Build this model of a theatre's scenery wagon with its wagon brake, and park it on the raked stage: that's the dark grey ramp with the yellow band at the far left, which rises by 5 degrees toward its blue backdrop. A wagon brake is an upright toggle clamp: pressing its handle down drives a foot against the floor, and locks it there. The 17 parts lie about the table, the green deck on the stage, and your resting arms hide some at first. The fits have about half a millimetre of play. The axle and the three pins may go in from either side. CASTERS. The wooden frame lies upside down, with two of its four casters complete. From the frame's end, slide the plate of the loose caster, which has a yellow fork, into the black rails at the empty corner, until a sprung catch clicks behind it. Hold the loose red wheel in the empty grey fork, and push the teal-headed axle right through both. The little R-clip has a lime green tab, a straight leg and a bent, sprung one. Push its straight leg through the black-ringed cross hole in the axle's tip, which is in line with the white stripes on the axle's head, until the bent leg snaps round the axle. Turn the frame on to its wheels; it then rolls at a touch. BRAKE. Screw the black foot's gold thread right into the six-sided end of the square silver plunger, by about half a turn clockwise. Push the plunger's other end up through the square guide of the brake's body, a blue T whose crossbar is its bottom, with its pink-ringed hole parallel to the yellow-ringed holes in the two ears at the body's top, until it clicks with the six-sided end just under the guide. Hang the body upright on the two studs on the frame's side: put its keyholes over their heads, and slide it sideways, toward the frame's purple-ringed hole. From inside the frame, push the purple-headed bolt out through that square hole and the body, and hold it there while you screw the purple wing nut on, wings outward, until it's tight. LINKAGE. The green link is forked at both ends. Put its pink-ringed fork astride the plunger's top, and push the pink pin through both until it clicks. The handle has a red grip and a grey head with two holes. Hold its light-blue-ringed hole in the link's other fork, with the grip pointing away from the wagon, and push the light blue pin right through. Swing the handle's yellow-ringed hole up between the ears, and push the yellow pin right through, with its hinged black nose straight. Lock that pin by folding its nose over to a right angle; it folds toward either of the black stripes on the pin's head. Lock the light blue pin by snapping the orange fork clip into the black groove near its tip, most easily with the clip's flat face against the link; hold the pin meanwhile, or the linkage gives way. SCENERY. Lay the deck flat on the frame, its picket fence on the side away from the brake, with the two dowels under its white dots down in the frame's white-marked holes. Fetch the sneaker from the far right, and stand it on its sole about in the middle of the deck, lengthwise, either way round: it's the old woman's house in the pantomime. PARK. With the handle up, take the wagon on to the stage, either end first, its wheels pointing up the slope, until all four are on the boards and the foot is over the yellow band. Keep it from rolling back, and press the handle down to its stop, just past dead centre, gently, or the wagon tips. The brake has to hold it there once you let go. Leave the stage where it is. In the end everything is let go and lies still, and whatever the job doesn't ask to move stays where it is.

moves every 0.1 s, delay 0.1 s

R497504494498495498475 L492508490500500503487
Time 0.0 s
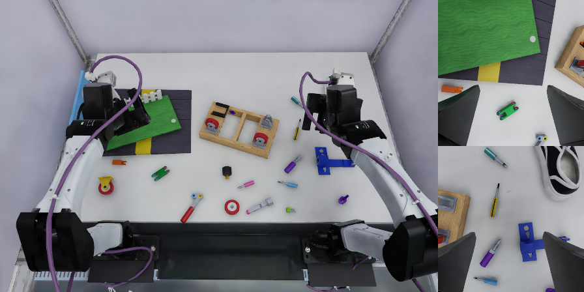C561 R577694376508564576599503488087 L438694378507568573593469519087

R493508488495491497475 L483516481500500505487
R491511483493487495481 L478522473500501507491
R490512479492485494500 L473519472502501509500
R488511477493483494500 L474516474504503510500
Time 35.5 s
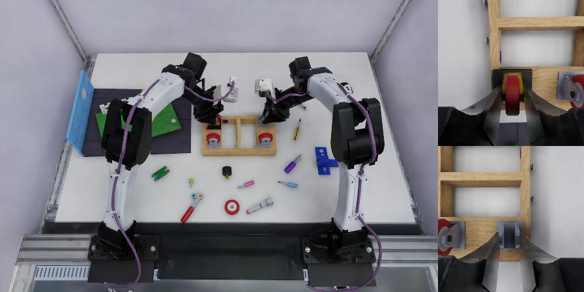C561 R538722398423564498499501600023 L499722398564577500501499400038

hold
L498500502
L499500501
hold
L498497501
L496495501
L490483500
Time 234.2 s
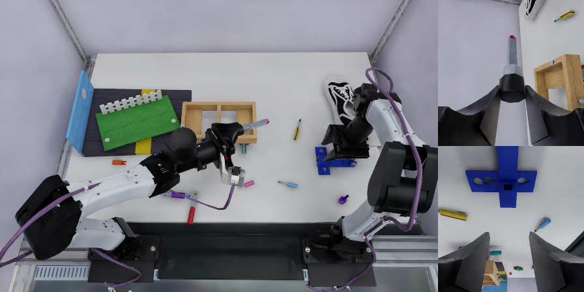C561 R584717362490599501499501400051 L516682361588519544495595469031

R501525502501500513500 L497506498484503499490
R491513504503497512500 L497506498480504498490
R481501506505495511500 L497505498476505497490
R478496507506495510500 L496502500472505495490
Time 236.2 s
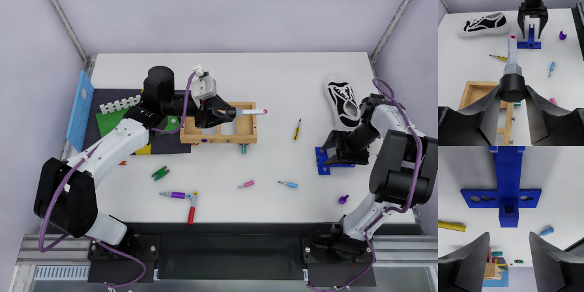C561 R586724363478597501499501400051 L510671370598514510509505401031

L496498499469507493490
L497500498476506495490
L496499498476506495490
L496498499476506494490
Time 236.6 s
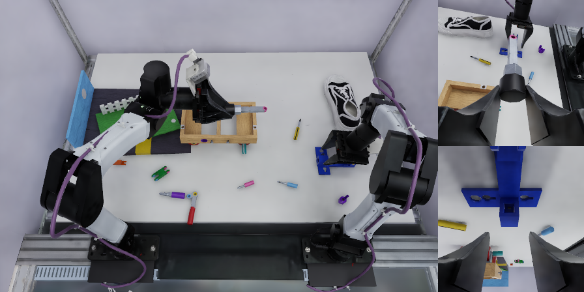C561 R586724363478598502499502400051 L510669371600507504505478402031

L496500500479505495490
L497504501484504498490
L497507499489503500490
L498509498493503501490
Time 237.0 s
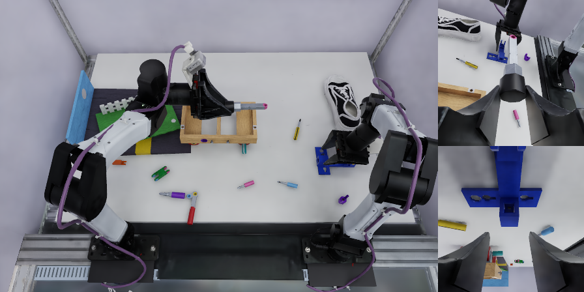C561 R586724363478598502499502400051 L509667371600502501501466406031

L498510500494502501490
L498511501495502502490
L498511501496501502490
L498509501497500502490
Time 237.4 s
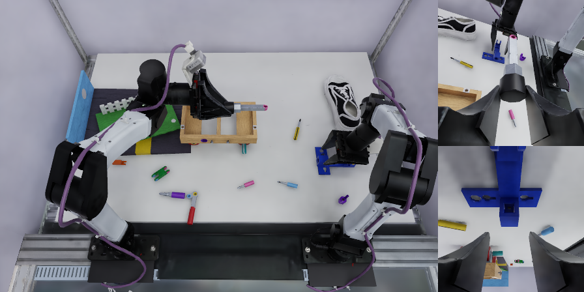C561 R586724363478598502499502400051 L509667371600502499499463407031

L498506500
L499505499
L499504499
L500503499
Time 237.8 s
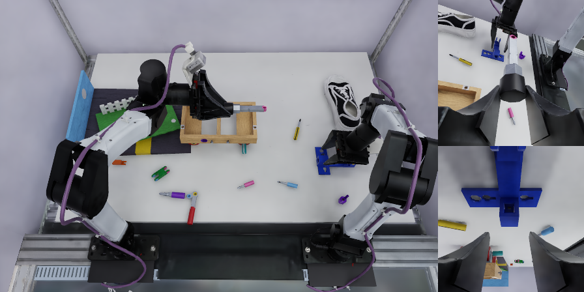C561 R586724363478598502499502400051 L509668371600503498500460408031

L500502500
hold
hold
hold
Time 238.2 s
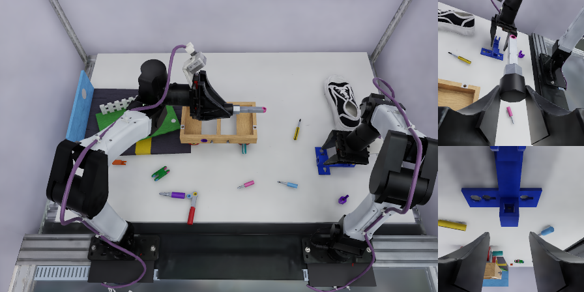C561 R586724363478598502499502400051 L509669371600503498500460408031

hold
R499507500
R499513500
R499518500
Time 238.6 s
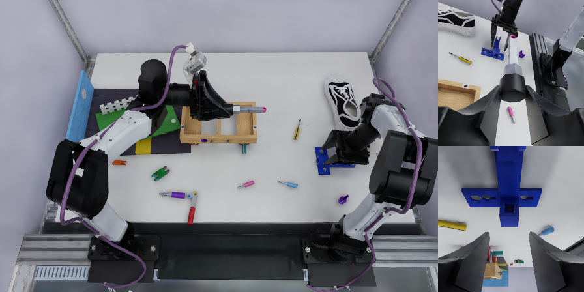C561 R586724363478598502499502400051 L509669371600503498500460408031

R499519501
R500516503
R500516503
R500516502
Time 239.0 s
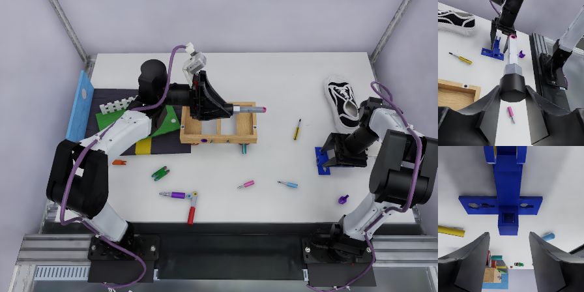C561 R586727363478598503499503400051 L509669371600503498500460408031

R499517500
R499517500
R499516500498500499500
R499513500
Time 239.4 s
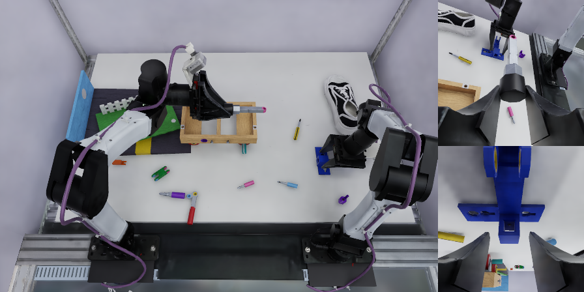C561 R586730363478598503499503400051 L509669371600503498500460408031

R499510500
R499509499
R499508499
R499508498
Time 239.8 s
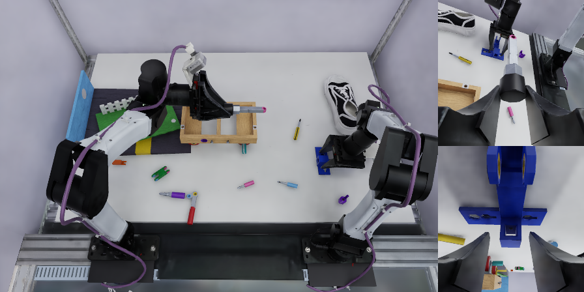C561 R586731363479598504499504400051 L509669371600503498500460408031

R499508498
R499507498
R499505499
hold
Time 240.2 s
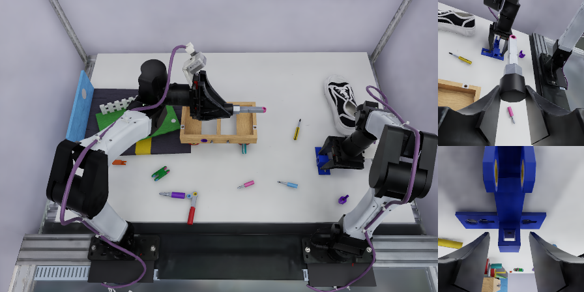C561 R586733363479598502500502400051 L509669371600503498500460408031

hold
hold
R500499500500501501460
R500500499500501501460
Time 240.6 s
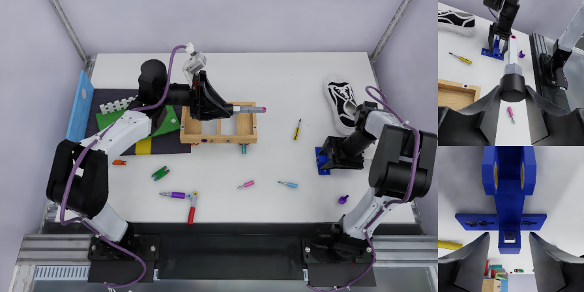C561 R586733363479598502499502400047 L509669371600503498500460408031

R500499500500500501471
R500499500500500501489
R500499500500500501489
R500499500500500501489
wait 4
R499485500501500500490
R498470500502500500490
R492459502510500500490
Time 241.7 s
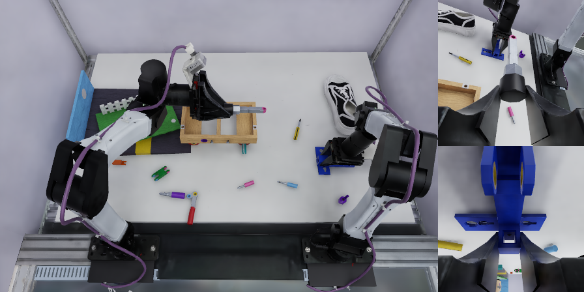C561 R585733363479598501499501400024 L509669371600503498500461408031

R487449507520500499490
R483446512528500499490
R479453510529500500490
R478461511528501501490
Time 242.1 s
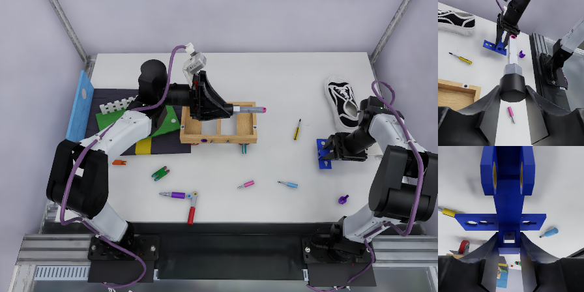C561 R583720362480597516500517401024 L509669371600503498500461408031

R479464514529501501490
R479461517531501501490
R479458520533501501490
R480456521534501501490
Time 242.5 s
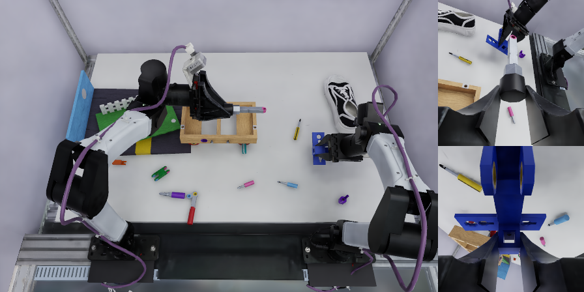C561 R576711362480589541500542409024 L509669371600503498500461408031

R480455522534502501490
R481454522535502501490
R482452522535502501490
R484451523536503501490
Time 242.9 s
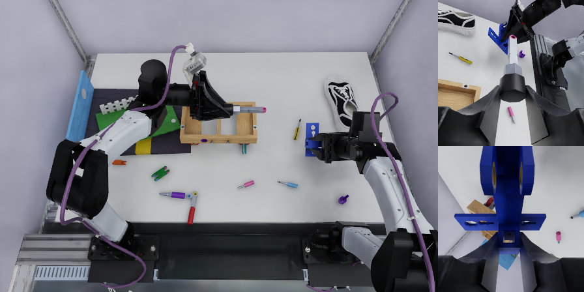C561 R568702363477575562500564423024 L509669371600503498500461408031

R485448523536503501490
R485446523537504501490
R485443523538504501490
R485441522539504501490
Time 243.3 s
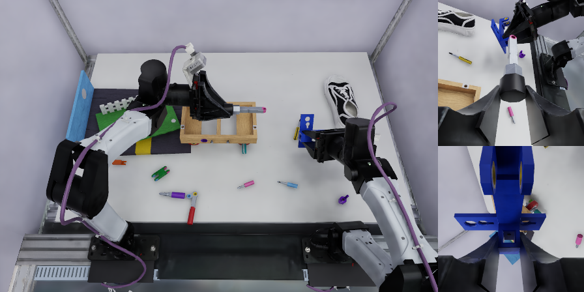C561 R562694365475557579500581442024 L509669371600503498500461408031

R486438521540505501490
R487435520541505502490
R487432519541506503490
R482436517536506503490
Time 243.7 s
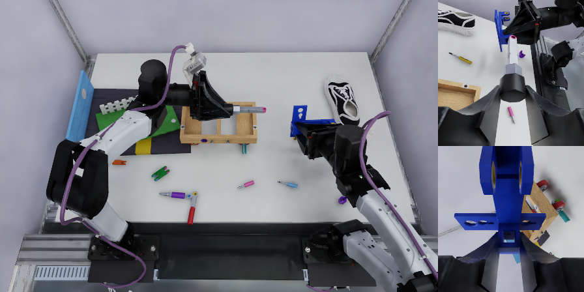C561 R556687368475535590502593464024 L509669371600503498500461408031

R478442514531506504490
R480450511525506504490
R485458509520506504490
R491466508516507504490
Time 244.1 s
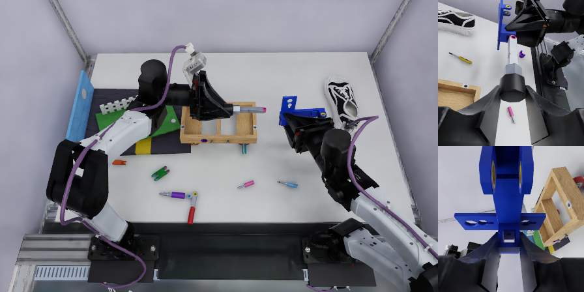C561 R547680370473521594502598479024 L509669371600503498500461408031

R492468506514506504490
R492468505513505505490
R494469505512505505490
R495468504511505505490
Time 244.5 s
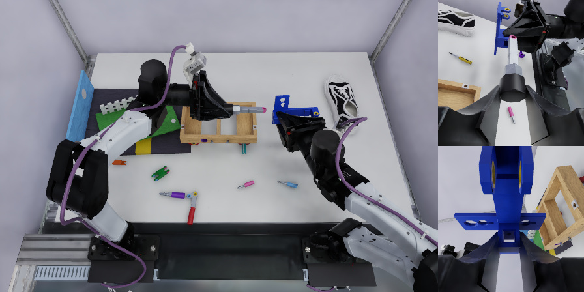C561 R543680370476518595503598482024 L509669371600503498500461408031

R495466504511504506490
R494465504511504506490
R494463505512503507490
R496461505512503508490
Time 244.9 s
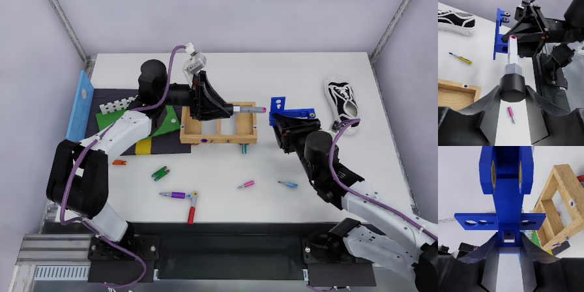C561 R541682370477520595505598481024 L509669371600503498500461408031

R498459505512503508490
R500458505512503508490
R500458504512503508490
R499458504512503509490
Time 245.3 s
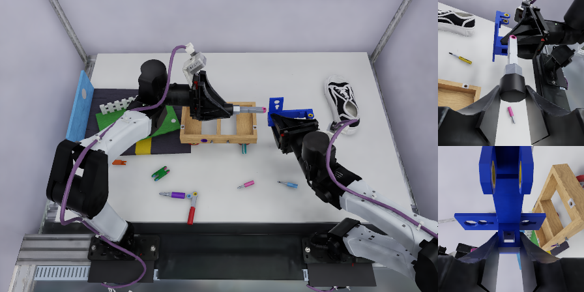C561 R540683370478520595505598481024 L509669371600503498500461408031

R499458504512502509490
R499461504511502508490
R501470503509501507490
R501482501506501504490
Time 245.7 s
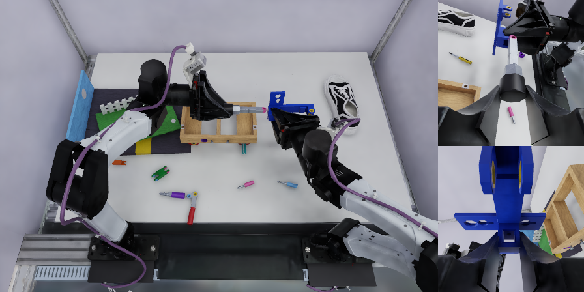C561 R540676371478512597500599487024 L509669371600503498500461408031

R501492499503500502490
R501497499
hold
R499503499
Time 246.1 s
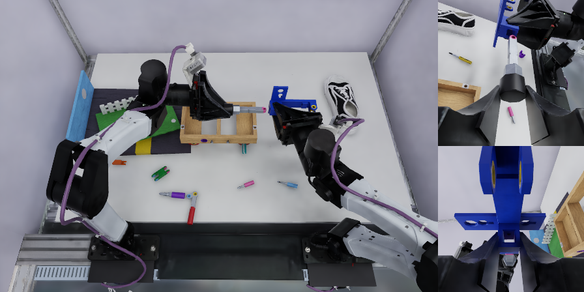C561 R540671372479507597497600492024 L509669371600503498500461408031

R499504500
R499504500
R499504500
R499504500
R499504500
R499504500
R499504500
R499504500
R499504500
R499504500
R500504500
R500503500
R500502500
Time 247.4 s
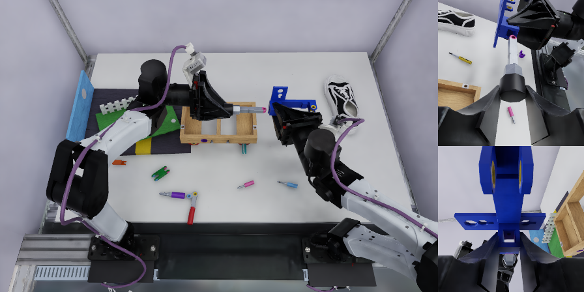C561 R540672372478507597497600492024 L509669371600503498500461408031

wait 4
R499499499
R498499499
R497498498500501500490
R496497498
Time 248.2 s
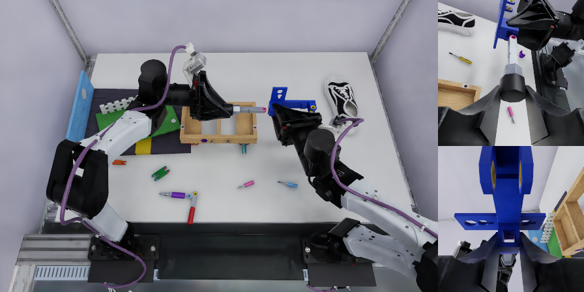C561 R539672371478508597498600491024 L509669371600503498500461408031

R497496499
R500496500
R502495501
R501494501
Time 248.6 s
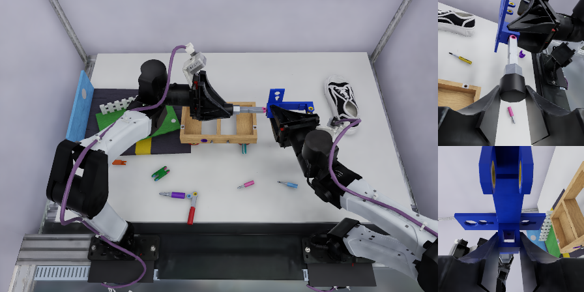C561 R538673371477509597499600490024 L509669371600503498500461408031

R501493501
R501494501
R501494501
R501496500
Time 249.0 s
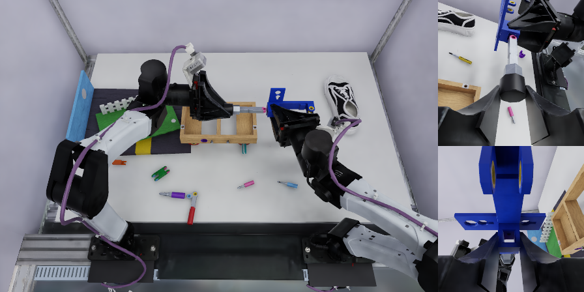C561 R539672371479508597498600491024 L509669371600503498500461408031

R500498500
hold
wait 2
R499500499499500501490
R498501499
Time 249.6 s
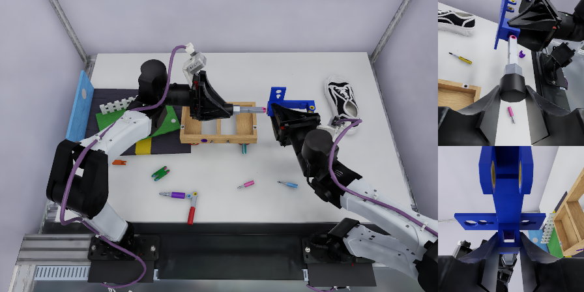C561 R539671371479508597498600491024 L509669371600503498500461408031

R498501499
hold
hold
hold
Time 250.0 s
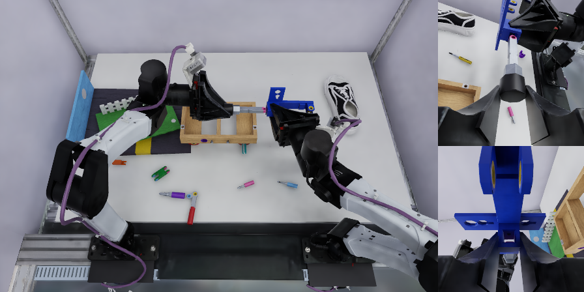C561 R538671371479508597497600491024 L509669371600503498500461408031

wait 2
R499501501
R498501501
R497501501
R496500500
R497499500
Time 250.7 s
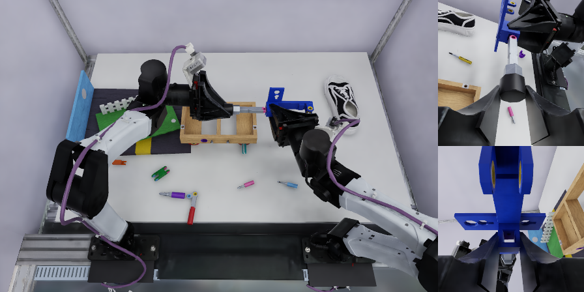C561 R538672371479509597497599490024 L509669371600503499500461408031

R496498500
R496498500
R495498500
R493499499
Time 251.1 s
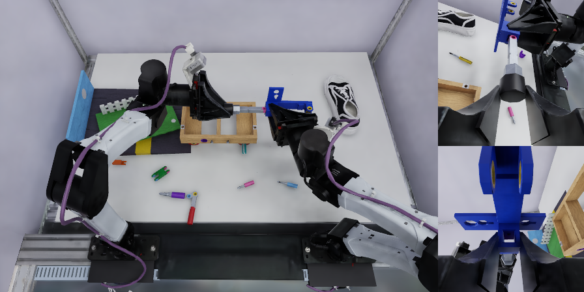C561 R537672371481509598497599490024 L509669371600503499500461408031

R492499499
R490499499
R488499499
R487499498501497501490
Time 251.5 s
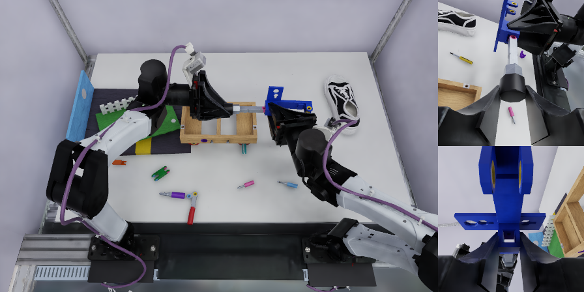C561 R537672372483509598497599490024 L508669372600503499501461408031

R486499497501496501490
R487500497500496501490
R491500498500496501490
R494499498
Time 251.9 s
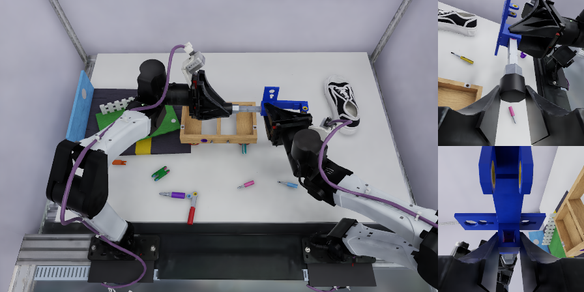C561 R534672372482509598497599490024 L508669372600503500501461408031

R496499498
R496499498
R496499498
R497499499
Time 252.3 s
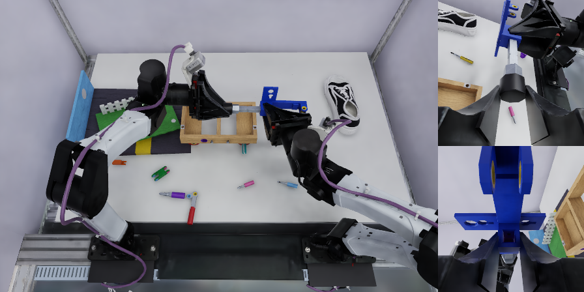C561 R534672371481509598497599490024 L508669372600503499501461408031

R498499499
hold
hold
hold
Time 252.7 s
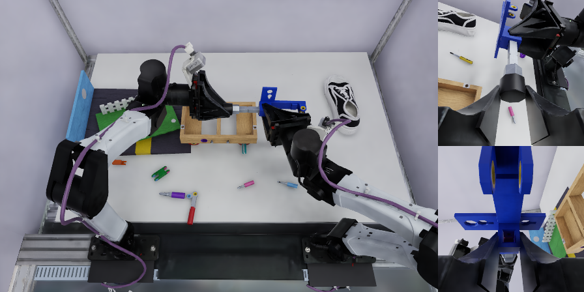C561 R533672371480509597497599490024 L508669372600503499500461408031

hold
hold
L499500500500500500516
L499500500500500500517
L500500500500500500515
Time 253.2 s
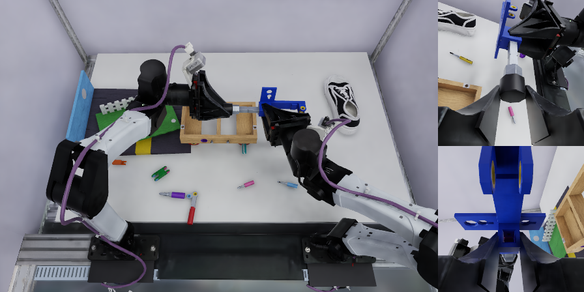C561 R533672371479509597497599490024 L508669372600503499500461408038

hold
L496500501
L492499501
L488499501
L487498500
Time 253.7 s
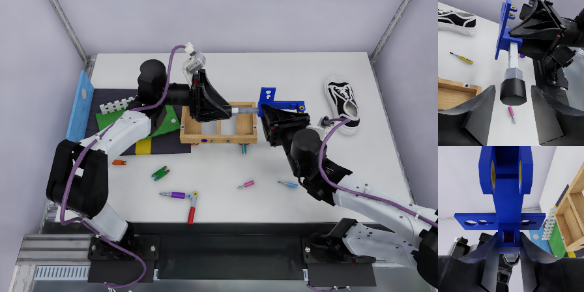C561 R532672371478510597497599489024 L508669372600503499500461408047

L486498500
L487500499
L487501498
L489502498498501500500
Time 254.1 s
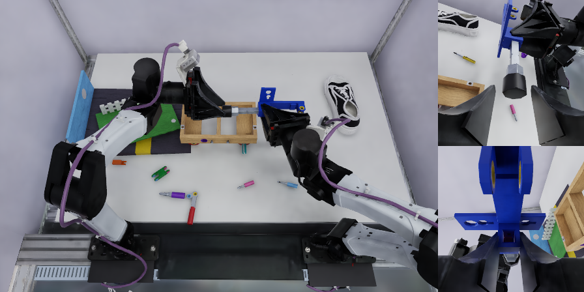C561 R532672371478510597497599489024 L505668373600503500501462408047

L492502497498501500460
L495502497498501500460
L497501497499501500466
L497501497
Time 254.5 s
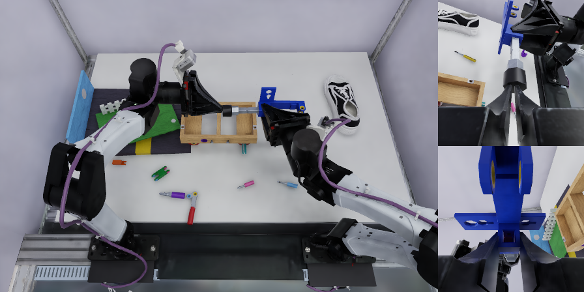C561 R533671371478509597496599490024 L503668372600503500501462408000

L498501498
L498501499
L500501500
hold
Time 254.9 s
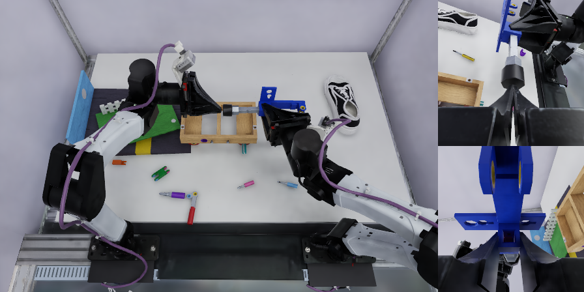C561 R533671371479509597496599490024 L503668372600503499501461408000

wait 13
R501501500500501499490
R502501500 L501500500
R502501500 L501500501499500501500
R502501500 L501499501
L503499501
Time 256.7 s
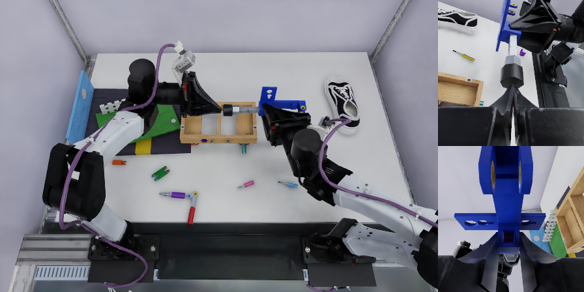C561 R533671371479509597497599490024 L503668372600503499501461408000

L505499501
L506498502
R500501499 L508498501
R499501499500499500490 L508498502
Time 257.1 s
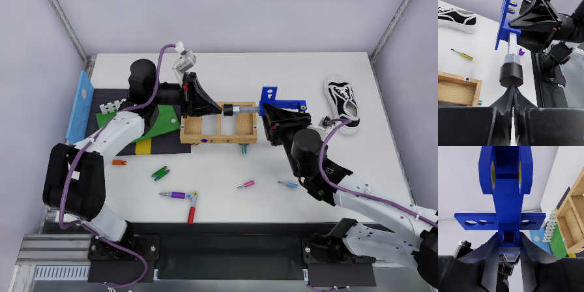C561 R533671371480509598497600491024 L503668371600503499500460408000

R498501499 L508497502
R497501499 L507497503
R497501498 L507498504
R496501498 L508497504
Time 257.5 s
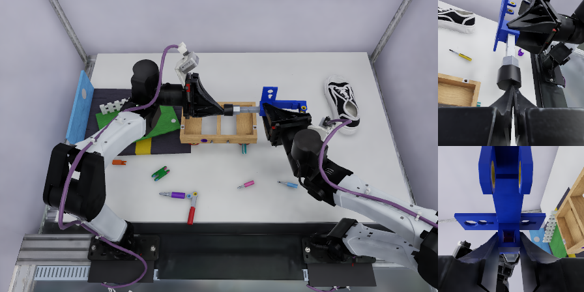C561 R533671371480509598497600491024 L504668371600503499500460409000

R495500498500497501490 L509497504
R495500498500497501490 L510497503
R494500497500496501490 L511497504
R494500497500496501490 L512497504
